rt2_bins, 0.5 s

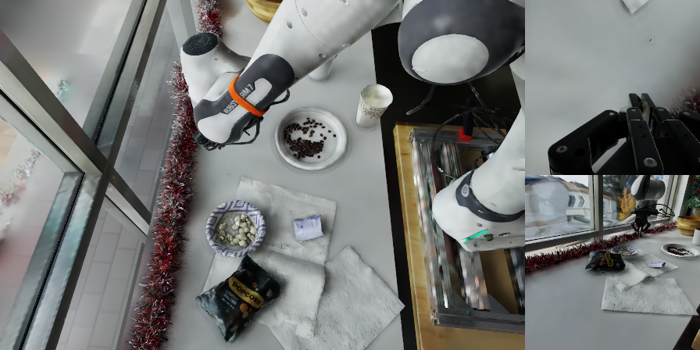R 609 -159 66, -1 0 -100, 74 68 -1, 10. Camera 451 331 851, 4 -46 -89, -100 -9 0

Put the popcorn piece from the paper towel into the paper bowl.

0 116 165 135 128 128 156 227
